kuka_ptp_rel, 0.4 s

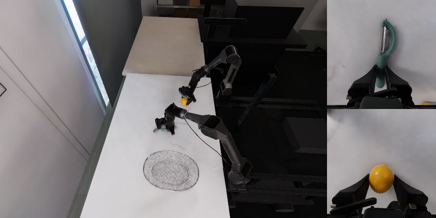R joints 7 93 -37 22 27 -49, 279 -244 30, 23 16 -96, 55 -84 0, 59. L joints -39 135 -108 -3 62 -60, 391 4 16, 6 -5 -100, 36 -93 7, 21. Camera 371 617 1001, 5 -62 -78, -100 -9 0

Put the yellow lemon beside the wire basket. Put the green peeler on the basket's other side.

R: PTP_REL {A1 0.00, A2 0.03, A3 0.04, A4 0.52, A5 -0.01, A6 -0.65}
R: GRIP(14.6)
L: PTP_REL {A1 0.00, A2 -0.21, A3 -0.25, A4 0.02, A5 0.46, A6 -0.02}
L: GRIP(0.3)
